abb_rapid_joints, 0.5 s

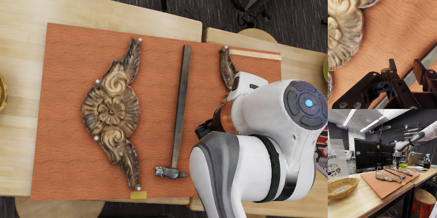R joints 3 -12 -12 -128 -4 116 -33, 481 -80 124, -1 -4 -100, -43 90 -3, 33. Camera 449 193 732, 12 -24 -96, -5 -97 24
MoveAbsJ [3.5,-12.4,-11.5,-127.6,-4.4,115.9,-32.6], vmax, fine, tool0;
g_MoveTo 32.6;

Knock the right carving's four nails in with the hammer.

MoveAbsJ [-2.7,-12.5,-6.1,-127.9,-0.4,116.5,32.3], vmax, fine, tool0;
g_MoveTo 33.3;
